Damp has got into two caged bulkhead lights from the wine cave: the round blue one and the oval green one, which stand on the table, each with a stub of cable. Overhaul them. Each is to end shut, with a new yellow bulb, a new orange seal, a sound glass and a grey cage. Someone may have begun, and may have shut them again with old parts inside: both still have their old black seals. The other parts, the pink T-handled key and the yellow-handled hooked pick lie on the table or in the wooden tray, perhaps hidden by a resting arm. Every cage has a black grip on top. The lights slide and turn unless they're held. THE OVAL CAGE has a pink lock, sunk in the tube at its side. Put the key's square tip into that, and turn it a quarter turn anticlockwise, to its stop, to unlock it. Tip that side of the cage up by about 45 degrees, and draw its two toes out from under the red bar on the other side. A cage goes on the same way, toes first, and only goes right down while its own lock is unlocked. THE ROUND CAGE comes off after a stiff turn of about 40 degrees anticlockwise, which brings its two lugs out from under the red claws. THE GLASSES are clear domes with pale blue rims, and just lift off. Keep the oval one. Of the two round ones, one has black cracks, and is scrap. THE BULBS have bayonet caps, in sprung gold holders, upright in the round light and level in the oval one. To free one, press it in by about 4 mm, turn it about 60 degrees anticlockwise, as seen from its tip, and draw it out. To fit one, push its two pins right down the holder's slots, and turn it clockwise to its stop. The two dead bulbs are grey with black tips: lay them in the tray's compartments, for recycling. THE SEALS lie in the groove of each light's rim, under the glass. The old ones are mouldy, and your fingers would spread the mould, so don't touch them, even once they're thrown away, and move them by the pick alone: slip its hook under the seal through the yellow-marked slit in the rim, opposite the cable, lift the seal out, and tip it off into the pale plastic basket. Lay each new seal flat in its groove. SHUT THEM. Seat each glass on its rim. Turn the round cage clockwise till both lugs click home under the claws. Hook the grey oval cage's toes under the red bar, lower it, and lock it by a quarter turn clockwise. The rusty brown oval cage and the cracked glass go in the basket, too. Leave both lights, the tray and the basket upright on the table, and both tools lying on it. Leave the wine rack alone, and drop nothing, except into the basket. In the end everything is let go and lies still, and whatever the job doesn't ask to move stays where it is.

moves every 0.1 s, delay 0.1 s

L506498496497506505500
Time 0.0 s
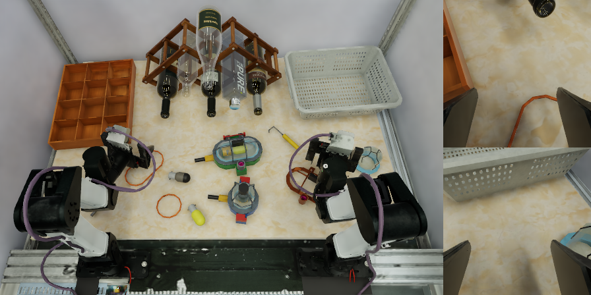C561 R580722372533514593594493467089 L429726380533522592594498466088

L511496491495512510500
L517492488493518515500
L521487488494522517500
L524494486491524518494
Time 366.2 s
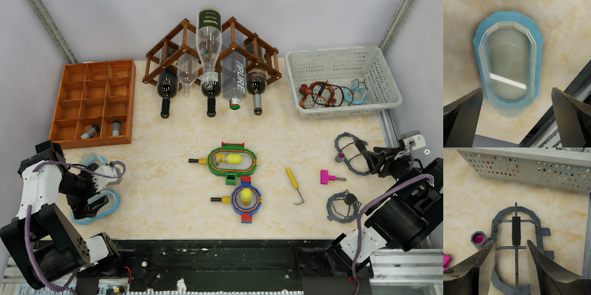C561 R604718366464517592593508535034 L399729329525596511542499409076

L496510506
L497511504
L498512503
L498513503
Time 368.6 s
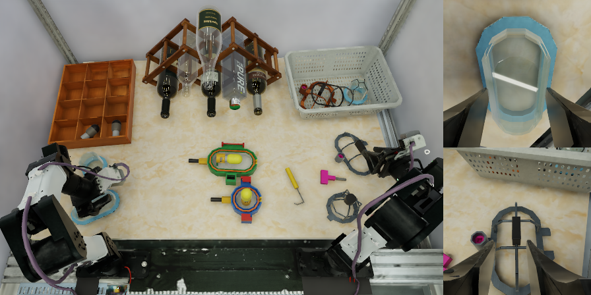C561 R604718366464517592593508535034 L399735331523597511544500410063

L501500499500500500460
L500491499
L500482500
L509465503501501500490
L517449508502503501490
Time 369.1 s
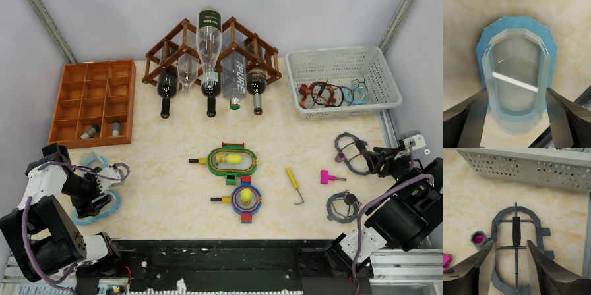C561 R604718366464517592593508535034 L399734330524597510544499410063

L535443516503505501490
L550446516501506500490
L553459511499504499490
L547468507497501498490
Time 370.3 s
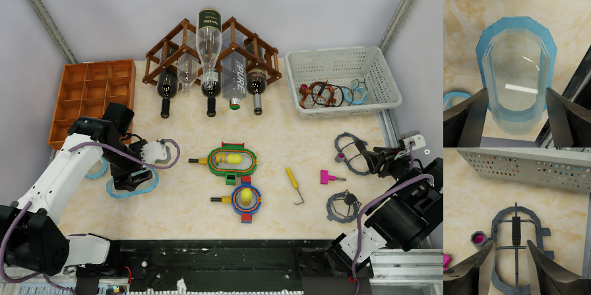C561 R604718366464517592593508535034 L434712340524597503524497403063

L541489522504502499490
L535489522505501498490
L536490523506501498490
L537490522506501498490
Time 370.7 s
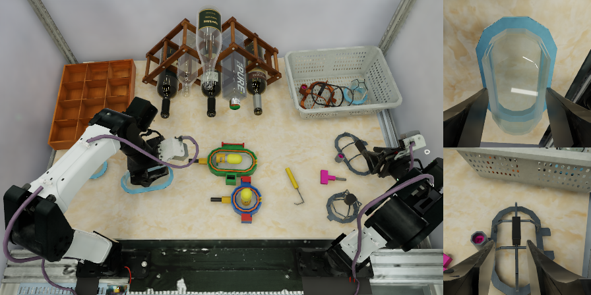C561 R604718366464517592593508535034 L444711343523597500519496402063

L544489525505503498490
L538490523505502497490
L537490523505502497490
L538490522505502497490
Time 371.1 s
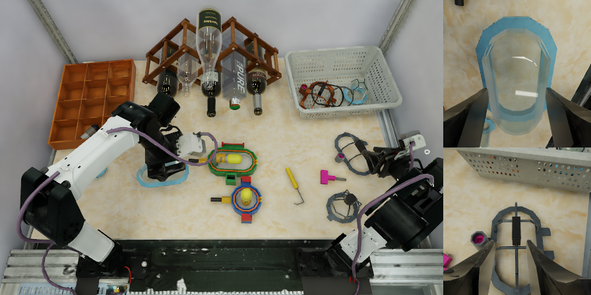C561 R604718366464517592593508535034 L455711347523597499514496401063

L545489523505504497490
L538490520505503497490
L537492519504503497490
L538492520504503498490
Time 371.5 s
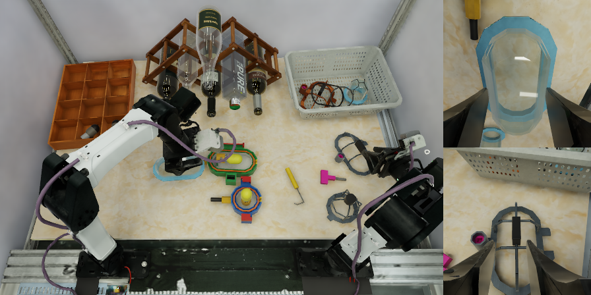C561 R604718366464517592593508535034 L467712351523597499509496400063

L545492522504504497490
L537493517504503498490
L535495515503503498490
L535494516503503498490
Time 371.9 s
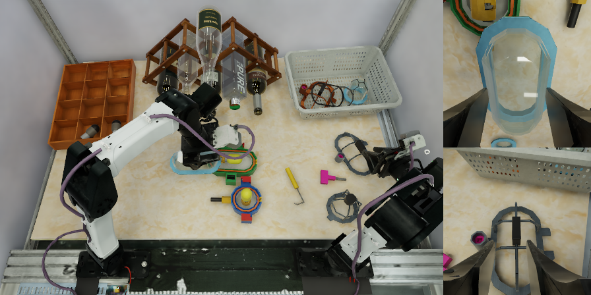C561 R604718366464517592593508535034 L479713356523597498504497400063

L543495520503504498490
L534496515503503498490
L534498513502504498490
L533497512502504498490
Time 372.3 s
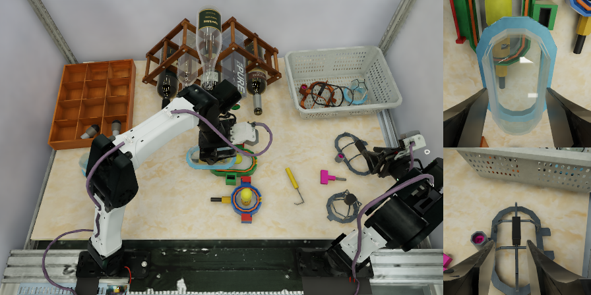C561 R604718366464517592593508535034 L490715360523597498499498400063

L539495517503504498490
L533496514503504498490
L523502508502503499490
L514505505
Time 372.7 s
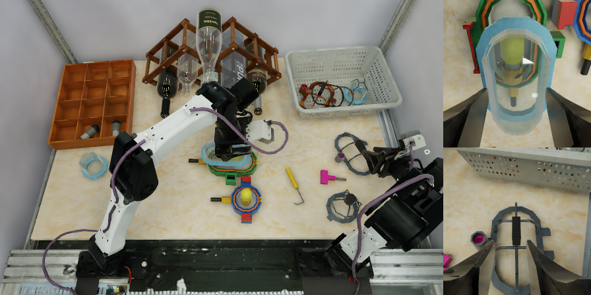C561 R604718366464517592593508535034 L501717364524597497495499400063

L512504507502502498490
L511504508503501497490
L510503508503501497490
L509501508504501496490
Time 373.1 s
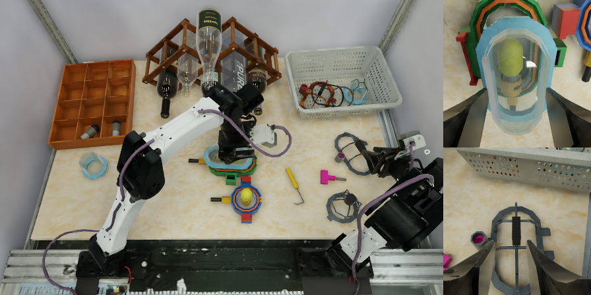C561 R604718366464517592593508535034 L502721364522597495494497400063

L508503506503501496490
L507506505503501497490
L506506505503501497490
L507504506503501497490
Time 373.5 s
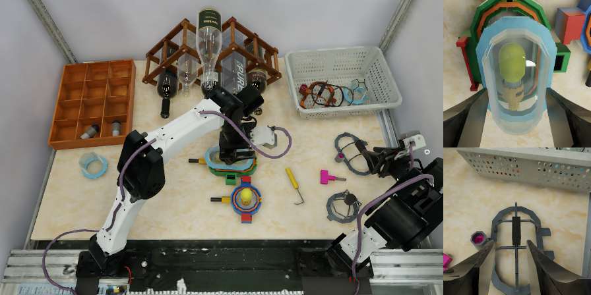C561 R604718366464517592593508535034 L502724364522597495494497400063

L507501506503501496490
L507497506504501496490
L507496505503501497490
L506494505503501497490
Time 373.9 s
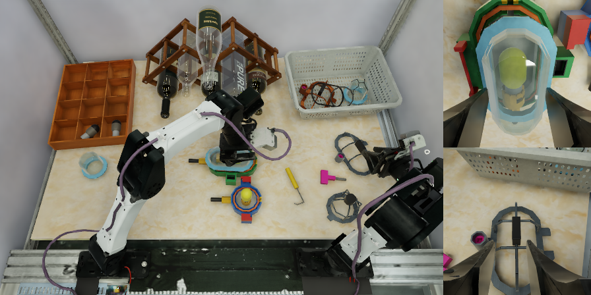C561 R604718366464517592593508535034 L503726364522597496494497400063

L507492505503501496490
L507492505503501496490
L506492505503501497490
L505493504503501497490
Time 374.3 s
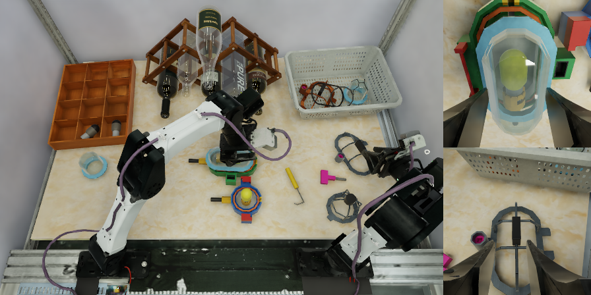C561 R604718366464517592593508535034 L503727364523597496494497400063

L504493503502501498490
L504493503502501498490
L502493502
L501494501
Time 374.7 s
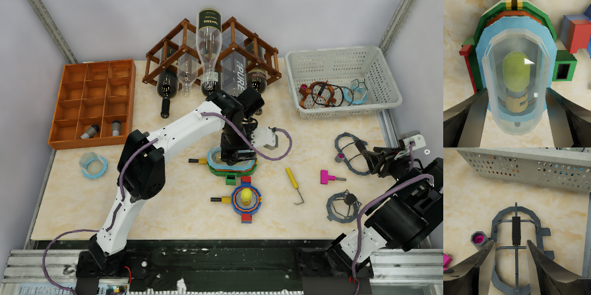C561 R604718366464517592593508535034 L504726365524597497493499400063

L500496500
L500496500
L500496500
L500496500
L500497500
L499497499
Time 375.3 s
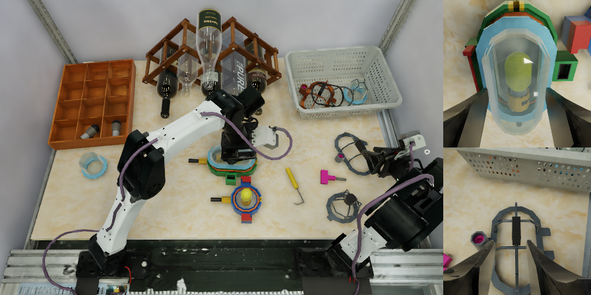C561 R604718366464517592593508535034 L504726365525597498493499400063

L499498499
L499498499
L499498499
L499498499
L499498499
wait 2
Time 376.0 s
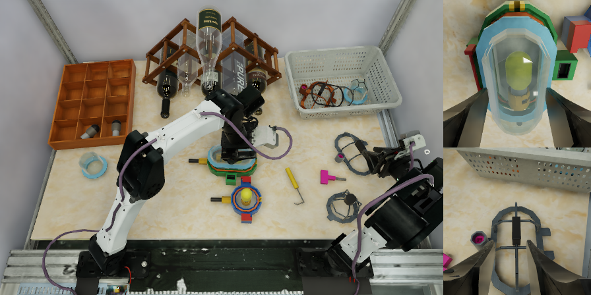C561 R604718366464517592593508535034 L504725366525597498493500400063

L499502499
L499502499
L499502499
L500505499
L500508499
L500510499499499500490
L501513499
L502514500
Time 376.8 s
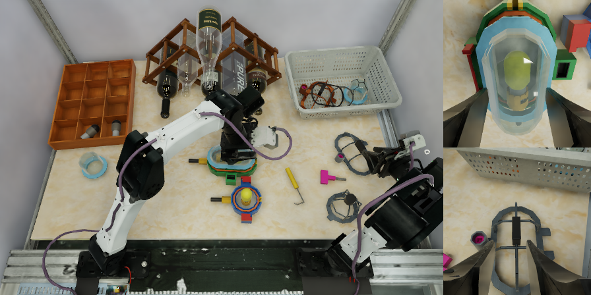C561 R604718366464517592593508535034 L504725365524597498493499400063

L503513501
L503511501
L503508501
L503506501
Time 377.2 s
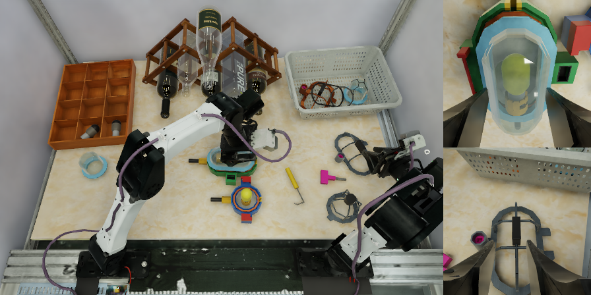C561 R604718366464517592593508535034 L504728365524597497493499400063

L503505501
L502505500
L502505500
L502505500
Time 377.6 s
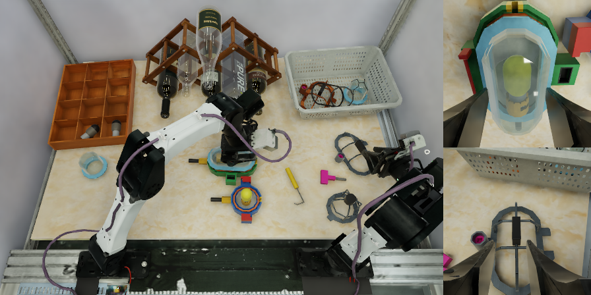C561 R604718366464517592593508535034 L504728365525597498493500400063

L501503500
L501502500
L500502499
hold
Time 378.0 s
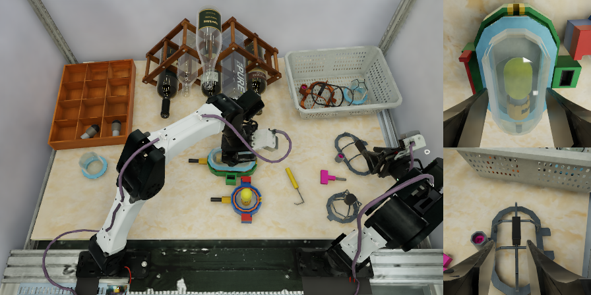C561 R604718366464517592593508535034 L505729365525597498493500400063

hold
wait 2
L500503499
L500505499
L501506499
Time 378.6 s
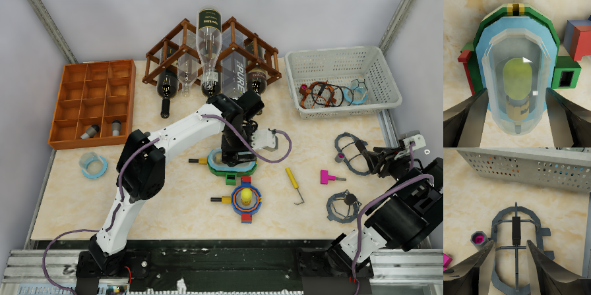C561 R604718366464517592593508535034 L504729365525597498493499400063

L501506500
L501505500
L500504500
L500503500
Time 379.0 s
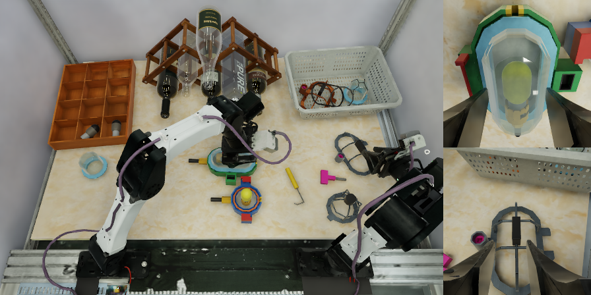C561 R604718366464517592593508535034 L505730365525597498493499400063

L500503500
L500503500
L500503500
L500503500
L500503500
L500503500
L500502500
L500502500
L500502500
L500502500
L500502500
L500502500
L500502500
hold
L500502500
L500502500
hold
L500502500
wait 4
L500502500500500500516
L500502500500500500516
L500502500500500500515
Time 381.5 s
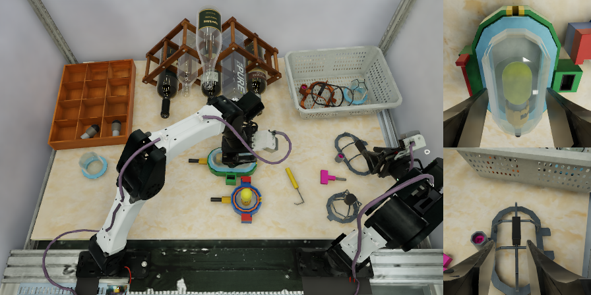C561 R604718366464517592593508535034 L505730365526597498493500400069

L499502499
L498502498
L498501498
hold
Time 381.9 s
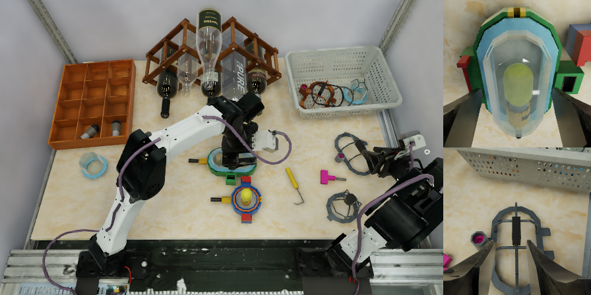C561 R604718366464517592593508535034 L505731365526597498493500400078

L499492499
L499486500
L499470500
L500454501
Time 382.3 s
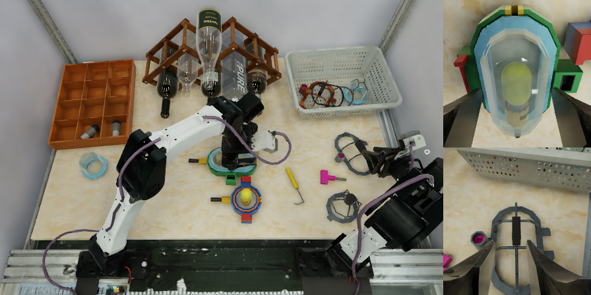C561 R604718366464517592593508535034 L505730365525597498493499400078

L494455501500500492500
L485465498498500486500
L474480495496500481495
L474476504500500474495
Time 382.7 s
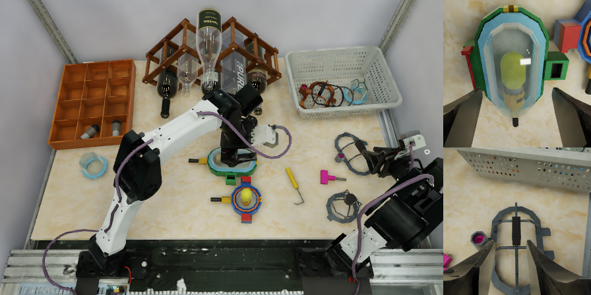C561 R604718366464517592593508535034 L503724363529595494494496400077

L479471513505500468485
L482470514507501466488
L483476513507503465484
L483481513507503466491
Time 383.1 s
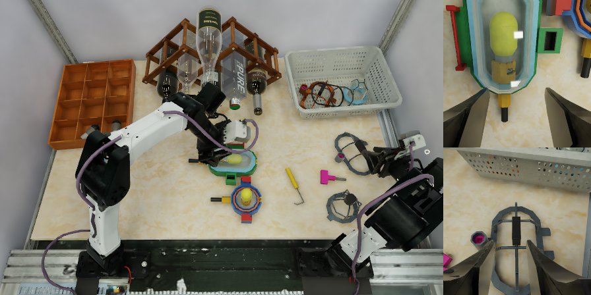C561 R604718366464517592593508535034 L491723363549587492498492400061

L486487512508504467486
L491489511508504470491
L497488510509505473494
L501487510509505476500
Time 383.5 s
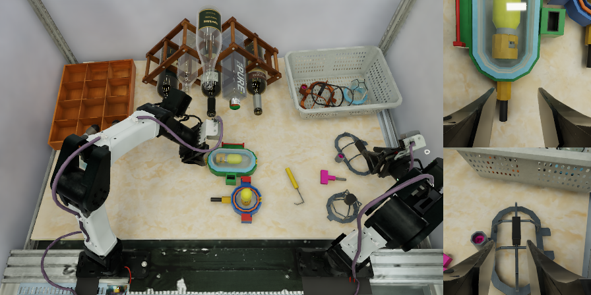C561 R604718366464517592593508535034 L482726363569572492498491400046

L503486510509504480500
L502485509509503483500
L502485508509503485500
L500486508508502486500
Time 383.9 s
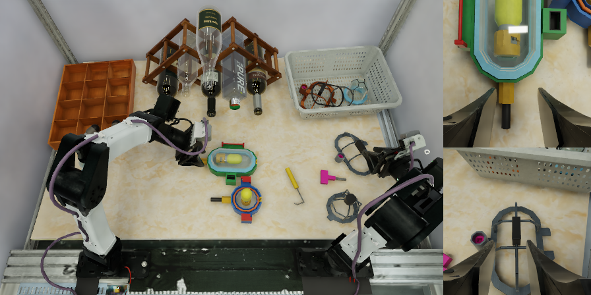C561 R604718366464517592593508535034 L481728364579561492496493400046

L499487508507502487500
L499488508507502488500
L500487507506502490500
L501488505506502492500
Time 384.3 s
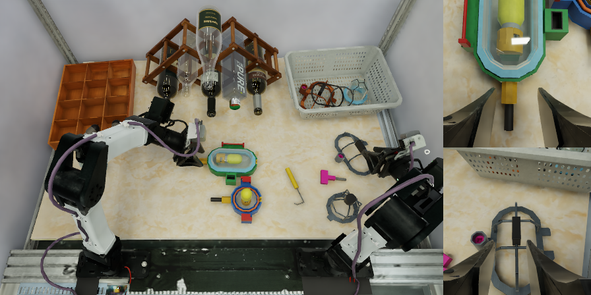C561 R604718366464517592593508535034 L481729365583555494496495400046

L501488504505502494500
L501489504504501495500
L500489504504501496500
L500489504504501496500
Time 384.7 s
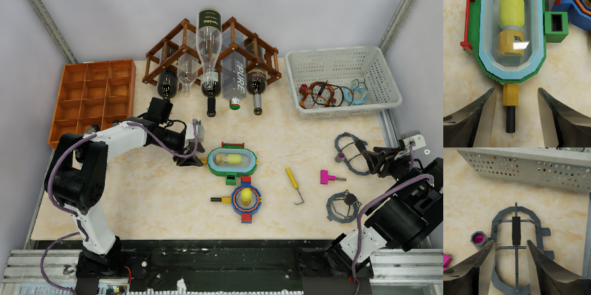C561 R604718366464517592593508535034 L481729365585552494495496400046

L499490503503501497500
L500491502503501498500
L500492501
L501494500
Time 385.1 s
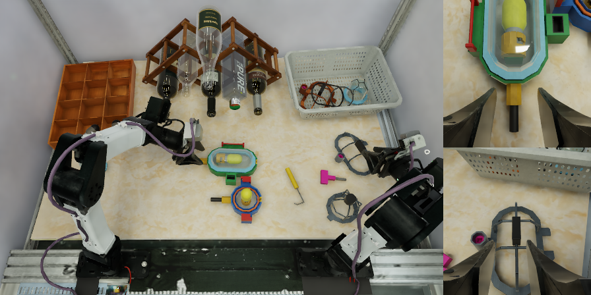C561 R604718366464517592593508535034 L481727366586550494494499400046

L500496500
hold
hold
hold
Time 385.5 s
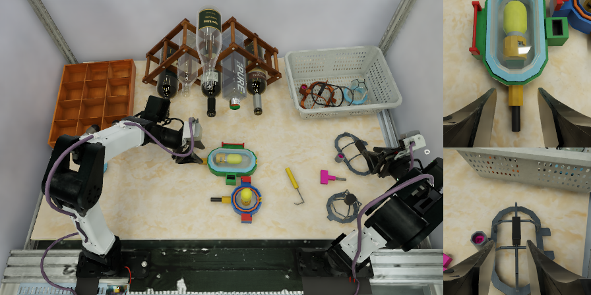C561 R604718366464517592593508535034 L481726366587549495493501400046

R498504511 L499512501
R495508520 L499521502
R497508520501500499500 L499522501
R498511521 L499529501
R503509519501503498500 L499532501
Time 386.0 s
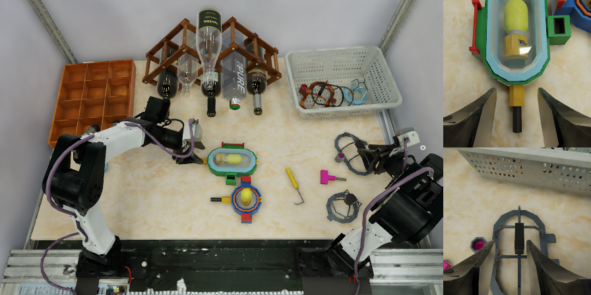C561 R602720369462517591592508537034 L481727366587549495493501400046

R504507517501503497500 L499529502
R504508514501503498500 L499526502
R505507510502503498500 L499521502
R506508508502503498500 L499519501
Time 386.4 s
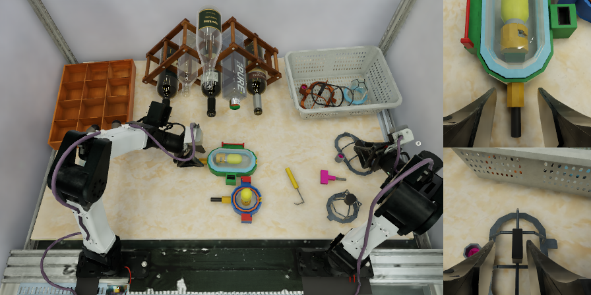C561 R601723373462517591593508537034 L481733366587549495493501400046

R505507506501503499500 L499518500
R503504505 L498519499
R502502504 L498520499
R502503503 L498522499497499501500
